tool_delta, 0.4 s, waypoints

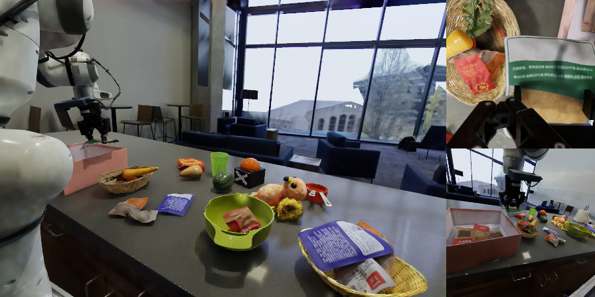R -509 207 879, 16 98 -5, -96 17 24, 64. Camera 382, 1 23 97, 100 -4 0

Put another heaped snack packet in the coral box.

R489561498505502506499
